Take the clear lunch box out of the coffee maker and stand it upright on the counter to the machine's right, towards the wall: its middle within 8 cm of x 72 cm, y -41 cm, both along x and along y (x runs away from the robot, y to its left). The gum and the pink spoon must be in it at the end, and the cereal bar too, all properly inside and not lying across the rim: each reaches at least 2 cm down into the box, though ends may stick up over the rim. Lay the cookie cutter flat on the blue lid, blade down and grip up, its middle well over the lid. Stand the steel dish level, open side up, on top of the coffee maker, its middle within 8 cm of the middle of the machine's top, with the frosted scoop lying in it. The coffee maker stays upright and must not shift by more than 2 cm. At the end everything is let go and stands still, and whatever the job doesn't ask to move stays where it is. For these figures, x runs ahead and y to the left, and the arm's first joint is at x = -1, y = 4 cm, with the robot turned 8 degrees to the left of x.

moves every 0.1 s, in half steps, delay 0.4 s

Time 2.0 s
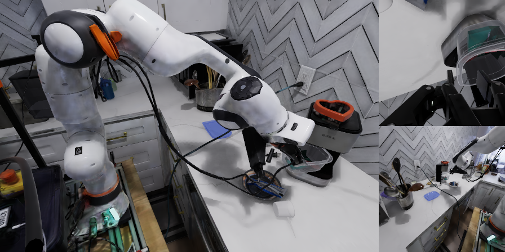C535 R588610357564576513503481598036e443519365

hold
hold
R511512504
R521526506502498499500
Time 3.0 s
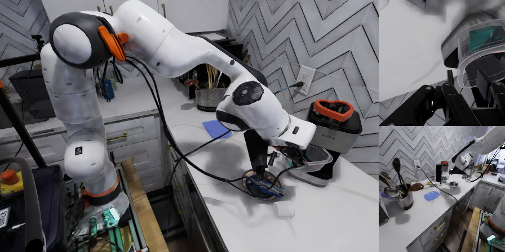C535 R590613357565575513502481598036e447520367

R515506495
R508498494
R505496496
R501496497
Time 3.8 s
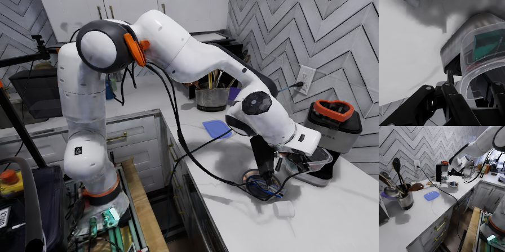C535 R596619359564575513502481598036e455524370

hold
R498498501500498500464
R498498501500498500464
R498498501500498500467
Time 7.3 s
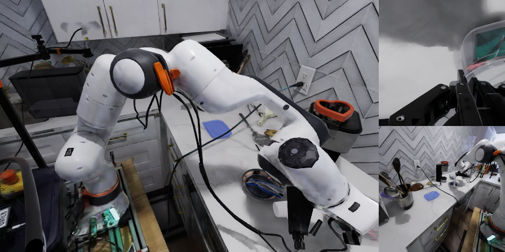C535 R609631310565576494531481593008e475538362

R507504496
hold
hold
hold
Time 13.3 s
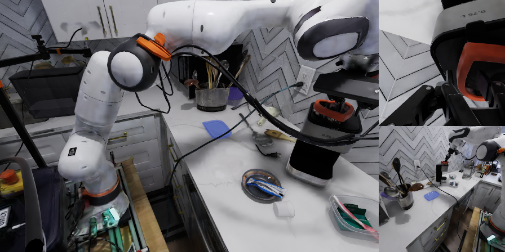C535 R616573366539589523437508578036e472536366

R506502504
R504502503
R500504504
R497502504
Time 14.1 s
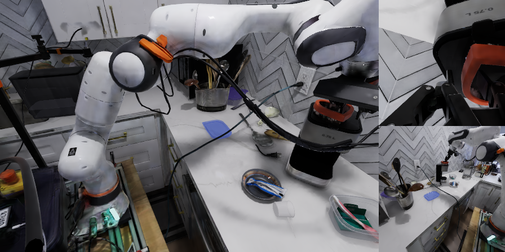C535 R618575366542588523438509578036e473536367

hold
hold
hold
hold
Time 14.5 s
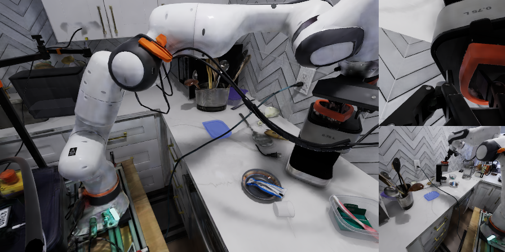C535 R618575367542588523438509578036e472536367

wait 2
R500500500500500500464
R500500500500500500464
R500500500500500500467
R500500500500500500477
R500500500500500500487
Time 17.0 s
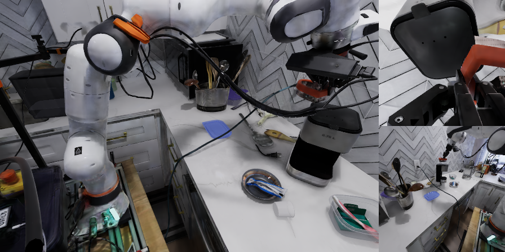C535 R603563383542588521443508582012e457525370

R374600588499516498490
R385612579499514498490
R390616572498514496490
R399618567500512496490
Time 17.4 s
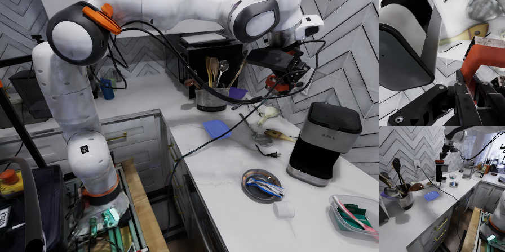C535 R584569402541590517450506586012e440518368

R405618565500512496490
R409618565500512496490
R414618565499510494490
R417618567499510494490
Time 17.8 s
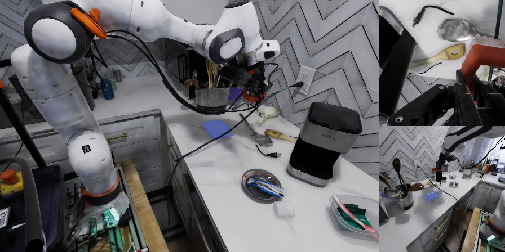C535 R567588416540590515454505589012e430516365

R418618569500510496490
R431610565500510496490
R446606558502510495490
R475586539502508495490
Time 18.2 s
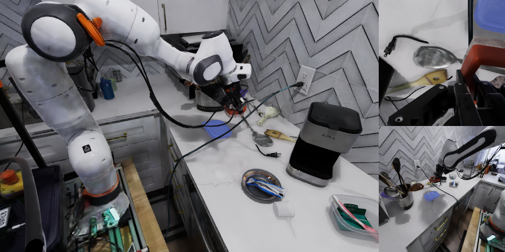C535 R552609427540591513458506590012e427515366

R496568524502506495490
R514550511502506495490
R523540506502506495490
R525522506502504495490
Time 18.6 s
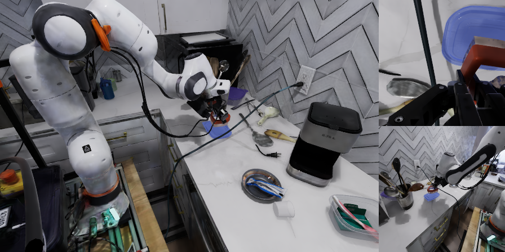C535 R537629437541591511460506591012e429516369

R523508506
R518506505
R518506505
R518506505
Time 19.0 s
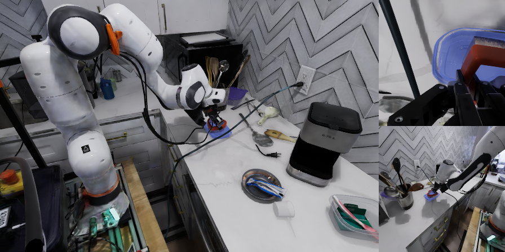C535 R537636438542590512461506592012e433517372

R518506505
R516506505
R513506505
R509506505
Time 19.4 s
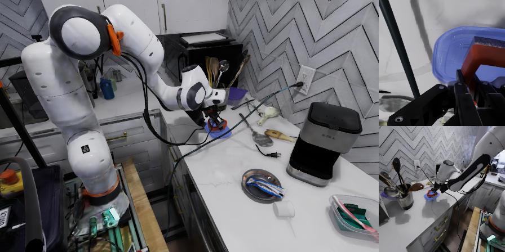C535 R537636438542590512461506592012e433517372

R505506502
R500506500
R497504499
R495504498
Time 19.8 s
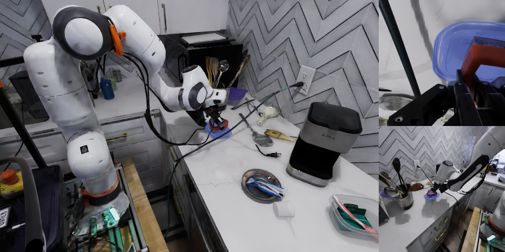C535 R539636438543589511462506592012e435517373

R495504498
R495504498
R495504498
R495504498
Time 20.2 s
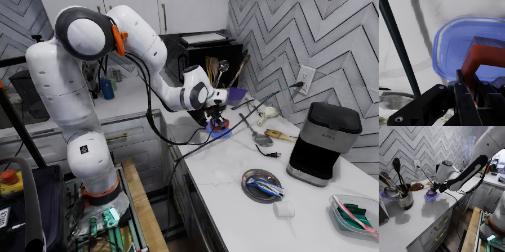C535 R540636439543589511462506592012e435517374

R495504498
R495504498
R495504498499500503540
R495504498499500503540
R495504498499500503540
R497494499500500500536
R490456498501500497526
R479426494503502496517
R482402464503516501507
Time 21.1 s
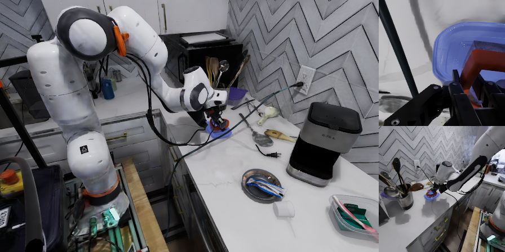C535 R539639438542590511462507592027e436518374

R486388431502530504500
R500402391504546507500
R514422364504554509500
R528452344505558511500
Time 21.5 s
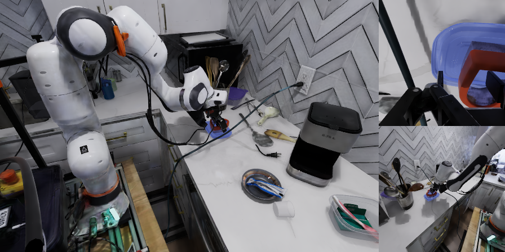C535 R539636438542590511464506593058e434517373

R534476338505560511500
R537494339507558510500
R540500345507556510500
R543504347507554510500
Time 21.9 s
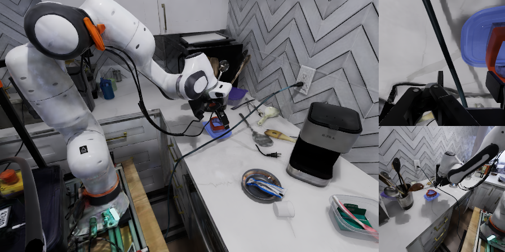C535 R542623421540592501489504599058e425515367

R547506350507552510500
R552510352507552510500
R555514353506552508500
R555516362504550509500
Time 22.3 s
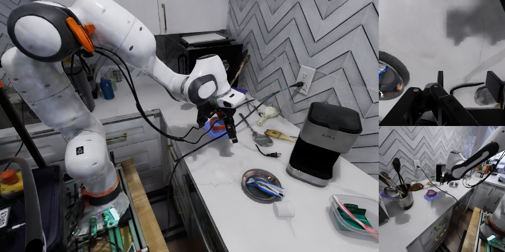C535 R547624395534594493517501598058e425515364

R554516369504546509500
R546510395504538509500
R542506417504532507500
R530500452502520504500
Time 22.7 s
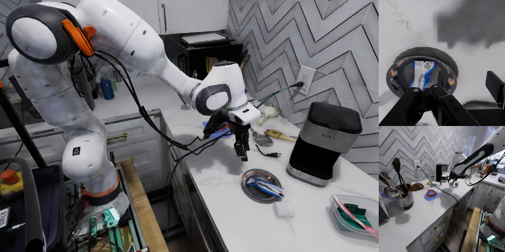C535 R553626375528595488539500592058e429516363

R519496480501512502500
R512494497503508501500
R507490501
R504488500
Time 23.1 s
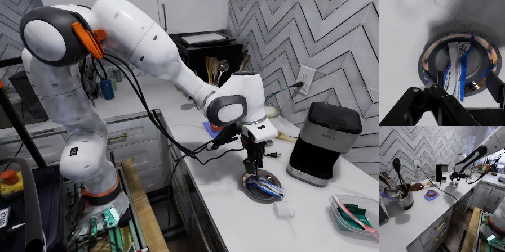C535 R558629358522596485555501584058e436517363

R504488500
R504490500
R503494501
hold
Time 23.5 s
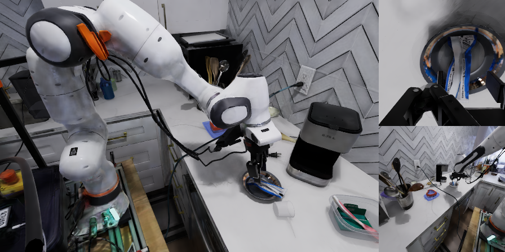C535 R560630356521596484557501582058e438517363

hold
hold
hold
hold
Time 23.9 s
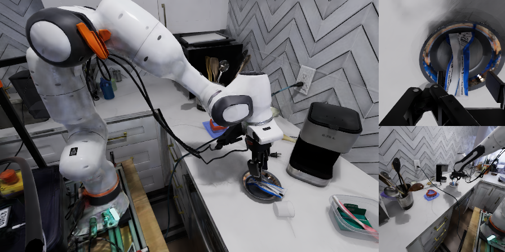C535 R560629356521597485559500581058e438517363

hold
hold
hold
hold
hold
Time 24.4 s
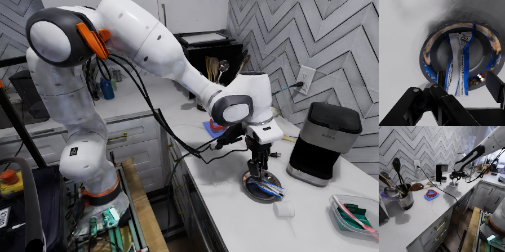C535 R560628356521597485559500581058e438517363

R503516496
R508532494
R512546492
R518554491
R522556489
R522554489
R519536493
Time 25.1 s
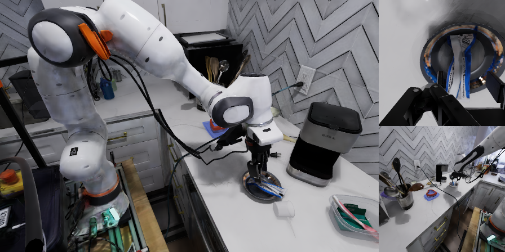C535 R560631356519597485559501581058e440518364

R515520495
R513504496
R512496497
R512494497
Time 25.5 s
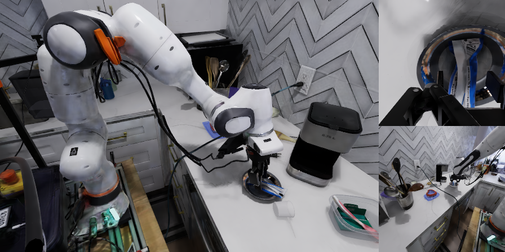C535 R561639355519597484559501580058e445519365

R510496497
R507498496
R505500496
R501502497
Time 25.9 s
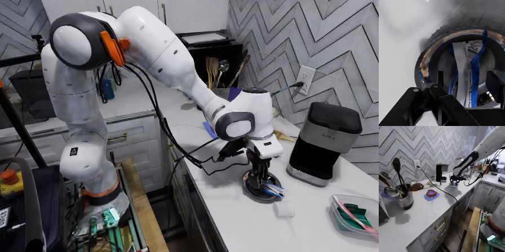C535 R562641354519597484560501580058e447520365

hold
hold
hold
hold
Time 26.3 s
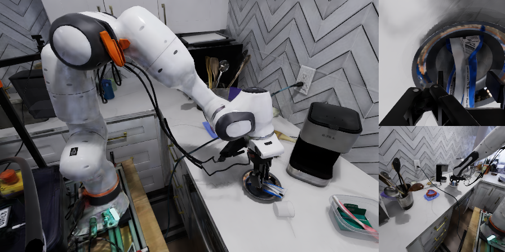C535 R563640354521597485559500580058e447520365

hold
hold
hold
hold
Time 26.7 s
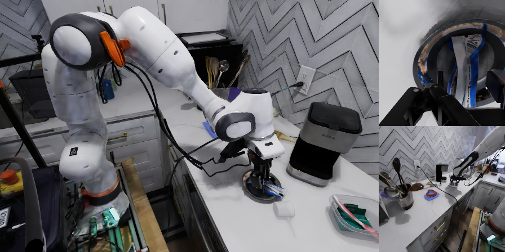C535 R564640354521597485559500581058e447520365

hold
R499498498500500500460
R499498498500500500460
R500498500500500500460
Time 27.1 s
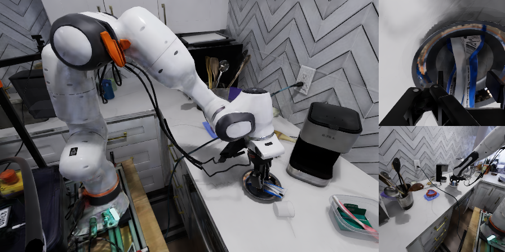C535 R563640354521597485559500581058e447520365

R500498500500500500460
R498498501500500500465
R498498501500500500465
R498498501500500500465
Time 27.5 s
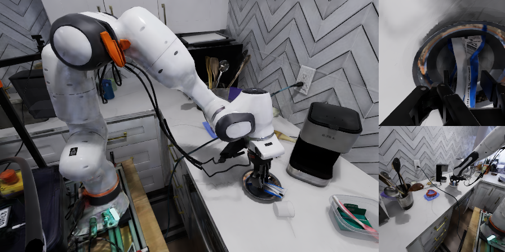C535 R563640354521597485559500581040e447520365

hold
hold
hold
hold
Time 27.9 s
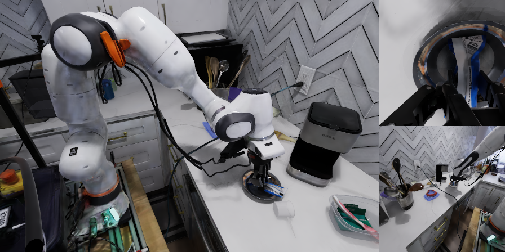C535 R563640354521597485559500581035e447520365

R500466500
R500436500
R523398489499494498490
R547374477497486499490
R588382452497478499490
R620404430496472497490
R643444410495470498490
R659480398494470501490
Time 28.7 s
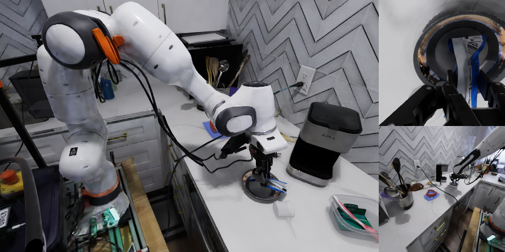C535 R565632354523596485557499582035e444519364

R670510392492470502490
R677524393492468502490
R677528398492470502490
R673526404494470501490
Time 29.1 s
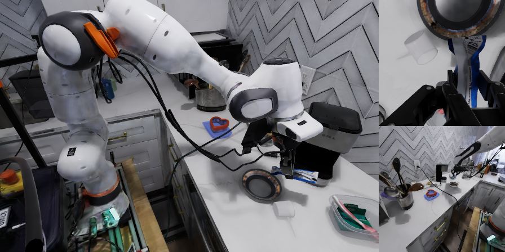C535 R579615345529595489545497589035e447520363

R649520423496476500490
R626518438496480500490
R586514467498486501490
R556512488499492503490
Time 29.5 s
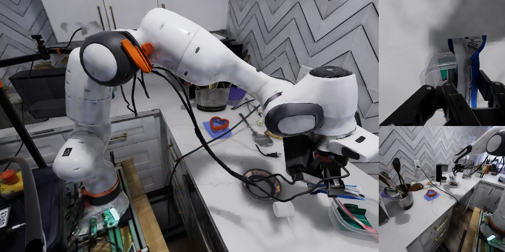C535 R600616329532594491530499595035e465530360

R534508501499494503490
R521506506
R514506506
R509508505
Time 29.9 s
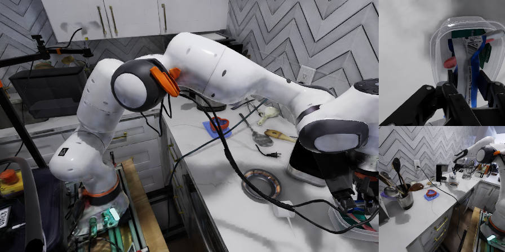C535 R616618318535594492521500598035e478542355

R510508502
R507508501
R504504500
R502502499
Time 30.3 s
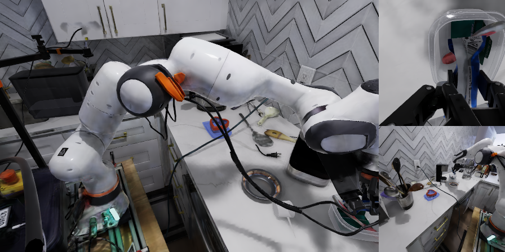C535 R618617319534594493520500598035e480544355

hold
R497498499
R497498499
hold
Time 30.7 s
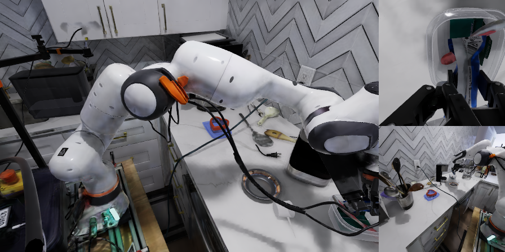C535 R619619319533594493519501598035e481546354

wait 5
R498518501
R503538501
R504558500501498502490
R509570500500496500490
R513572498
R516568497
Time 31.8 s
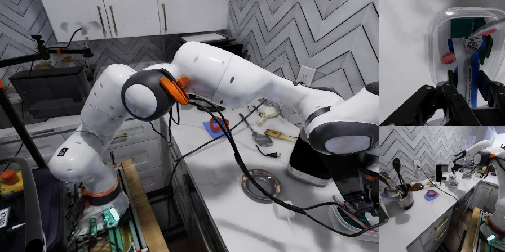C535 R619619319533594493520501598035e482547354

R513546496
R512526497
R510510497
R508502498
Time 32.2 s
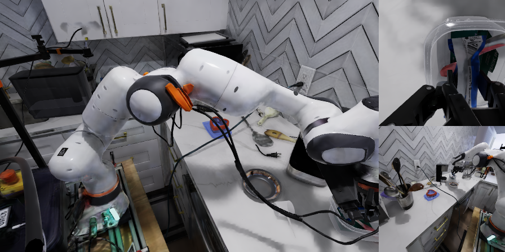C535 R619629319531595494518501598035e484549354

R508500498
R508500498
R506502499
R502504499
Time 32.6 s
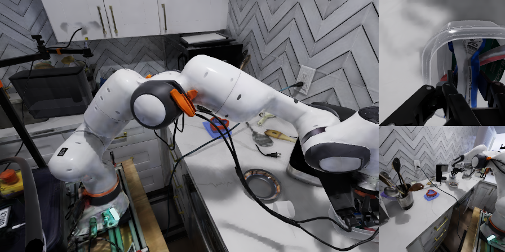C535 R620633319531595494518501598035e485551354

R500506500
R498504501
hold
hold
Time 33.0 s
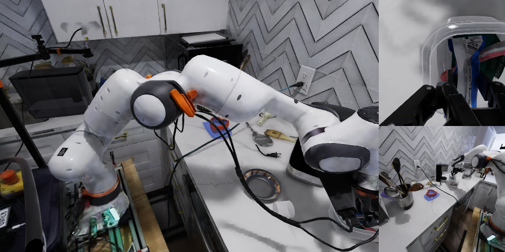C535 R621632319533594494518501598035e485551354

hold
hold
R500498500500498500514
R500498500500498500514
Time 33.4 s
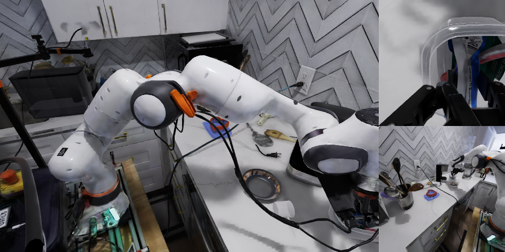C535 R621633319533594493518501598035e485551354

R500498500500498500514
R500498500500500500508
R489470501
R479442503
R463426507504516505500
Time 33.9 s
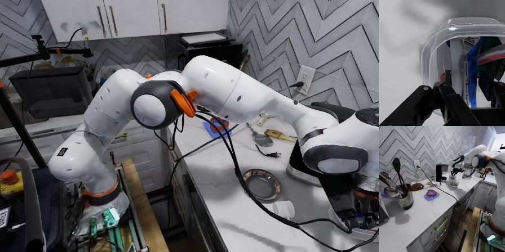C535 R621633319533594494517501599045e485551354

R445422511509534509500
R435444514514554515500
R436468516516566519500
R439490516515574522500
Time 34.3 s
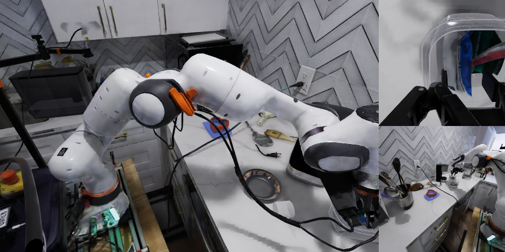C535 R621629319535594494517500598049e484550354

R443504515515578522500
R440510514513580522500
R435508514513580522500
R423506515514580520500
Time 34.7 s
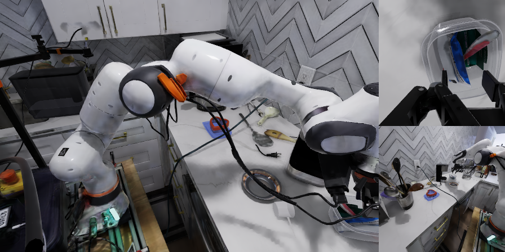C535 R614620321528596495543493590049e480545356

R409506518514580520500
R383510524517580521500
R359512531517580521500
R341514535517578521500
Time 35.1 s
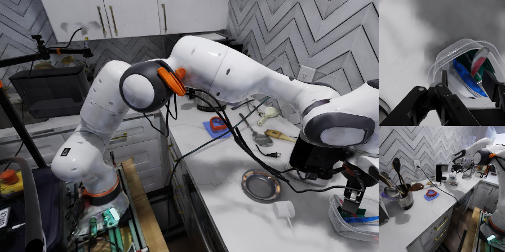C535 R607623323517598495570491571049e480543358

R332514538516576519500
R346510535514564515500
R366508532512554512500
R409502522508536507500
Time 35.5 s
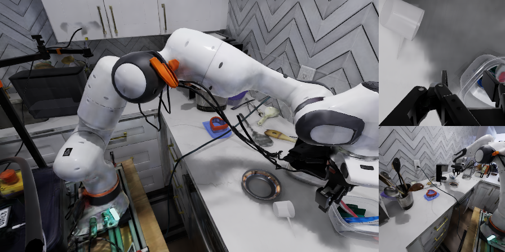C535 R595626326508600498592494539049e475539360

R445498516504524503500
R473496509501516502500
R487496504500512500500
R492496502498510501500
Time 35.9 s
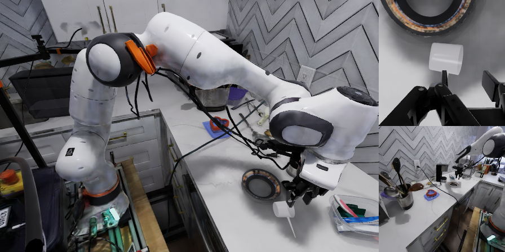C535 R574628330500600505599500510049e465530362

R494494501498510501500
R496494500498508501500
R497494499
R497496499
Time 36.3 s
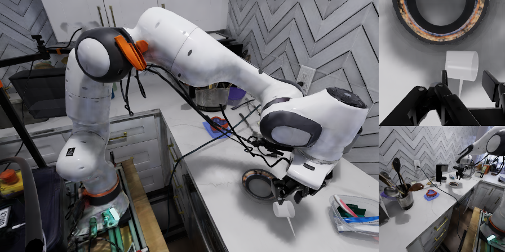C535 R571629331499600506600500507049e461527362

hold
hold
hold
hold
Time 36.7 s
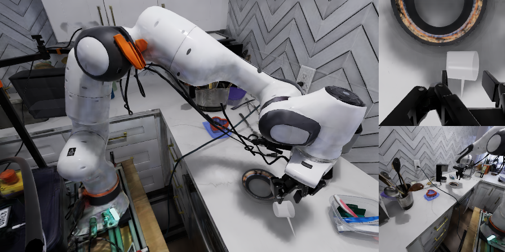C535 R571628331499600506600500503049e461527362

R499500498500498500521
R499500498500498500521
R500516500500498500518
R500534500500498500509
R503550501
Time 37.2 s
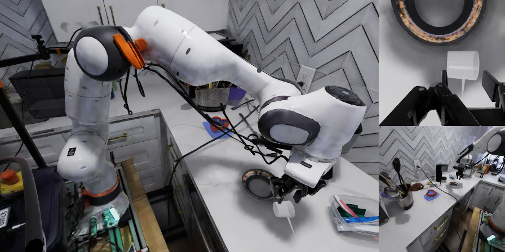C535 R571628331499600506600500503050e461527362

R505560502
R511566504
R513566505
R515550504
